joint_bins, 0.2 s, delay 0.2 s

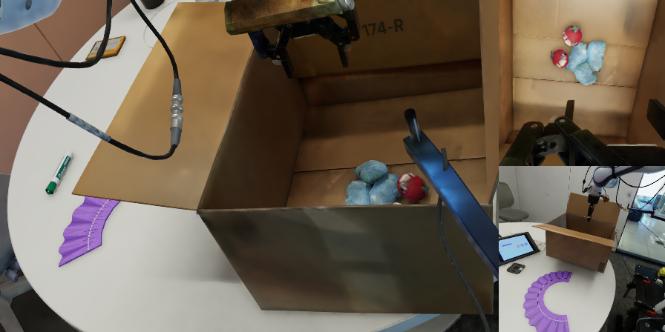R joints -18 24 0 -92 2 117 -32, 640 -211 313, 0 3 -100, -20 98 3, 74. Camera -4 -561 871, 56 48 -67, 31 -88 -36

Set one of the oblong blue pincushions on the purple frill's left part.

125 135 132 126 131 139 115 215
